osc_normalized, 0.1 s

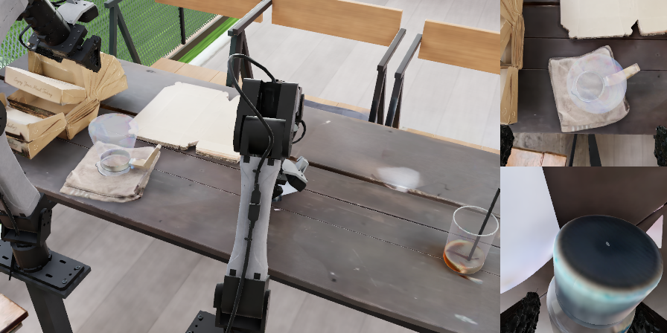R 357 -85 21, -26 26 -93, -77 -64 4, 59. L 280 278 313, 48 1 -88, -1 -100 -1, 94. Camera -534 -495 877, 71 33 -62, 43 -90 0

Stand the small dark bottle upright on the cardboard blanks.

[0.002, 0.001, 0.001, 0.001, 0.003, -0.007, -0.28, 0.000, 0.000, 0.000, 0.000, 0.000, 0.000, -1.00]
